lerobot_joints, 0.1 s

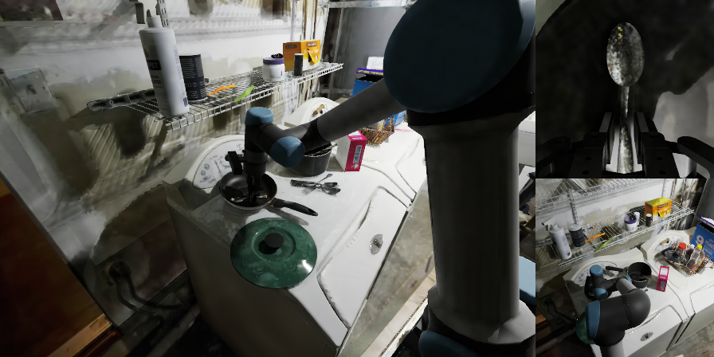R joints -181 -64 104 -135 -87 -73, 614 135 28, 10 4 -99, 95 -31 8, 16. Camera 84 481 537, 65 -50 -57, -61 -79 1
{"j1.pos": -180.9, "j2.pos": -64.2, "j3.pos": 103.6, "j4.pos": -135.2, "j5.pos": -87.5, "j6.pos": -72.8, "grip.pos": 19}

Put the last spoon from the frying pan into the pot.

{"j1.pos": -180.8, "j2.pos": -64.3, "j3.pos": 103.7, "j4.pos": -135.6, "j5.pos": -87.6, "j6.pos": -72.7, "grip.pos": 0}
